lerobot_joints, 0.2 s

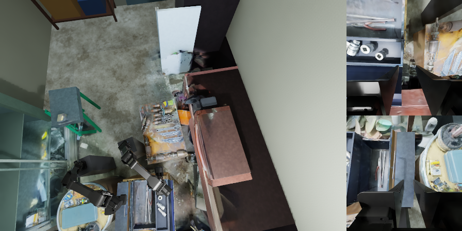R joints -139 118 112 -72 21 57, 373 39 287, 38 -16 -91, -33 -94 2, 20. L joints -153 120 108 -77 -1 135, 364 386 241, 1 2 -100, -95 32 0, 38. Camera 292 529 1458, -28 12 -95, 41 91 0
{"right_j1.pos": -139.4, "right_j2.pos": 117.9, "right_j3.pos": 112.0, "right_j4.pos": -72.4, "right_j5.pos": 21.4, "right_j6.pos": 57.4, "right_grip.pos": 24, "left_j1.pos": -153.4, "left_j2.pos": 120.1, "left_j3.pos": 108.0, "left_j4.pos": -77.2, "left_j5.pos": -0.8, "left_j6.pos": 135.0, "left_grip.pos": 44}

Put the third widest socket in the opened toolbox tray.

{"right_j1.pos": -139.4, "right_j2.pos": 117.9, "right_j3.pos": 112.0, "right_j4.pos": -72.4, "right_j5.pos": 21.4, "right_j6.pos": 57.4, "right_grip.pos": 23, "left_j1.pos": -144.1, "left_j2.pos": 112.1, "left_j3.pos": 93.3, "left_j4.pos": -70.7, "left_j5.pos": -0.3, "left_j6.pos": 125.8, "left_grip.pos": 45}
